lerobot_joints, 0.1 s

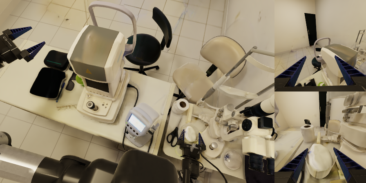R joints 34 -19 8 -124 25 1 -51, 346 -262 67, 98 7 -17, 7 -100 0, 90. L joints 22 102 37 -51 -4 -69 -16, 449 526 520, 86 -50 -5, -50 -87 1, 103. Camera 139 11 1028, 35 10 -93, 28 -96 0
{"right_j1.pos": 34.3, "right_j2.pos": -18.7, "right_j3.pos": 7.8, "right_j4.pos": -124.3, "right_j5.pos": 25.1, "right_j6.pos": 1.3, "right_j7.pos": -50.5, "right_grip.pos": 87, "left_j1.pos": 21.8, "left_j2.pos": 102.3, "left_j3.pos": 37.4, "left_j4.pos": -50.7, "left_j5.pos": -4.1, "left_j6.pos": -69.2, "left_j7.pos": -16.1, "left_grip.pos": 99}

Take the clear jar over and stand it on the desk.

{"right_j1.pos": 34.6, "right_j2.pos": -20.5, "right_j3.pos": 8.0, "right_j4.pos": -126.4, "right_j5.pos": 24.6, "right_j6.pos": 3.0, "right_j7.pos": -49.9, "right_grip.pos": 78, "left_j1.pos": 21.8, "left_j2.pos": 102.3, "left_j3.pos": 37.4, "left_j4.pos": -50.7, "left_j5.pos": -4.1, "left_j6.pos": -69.2, "left_j7.pos": -16.1, "left_grip.pos": 100}
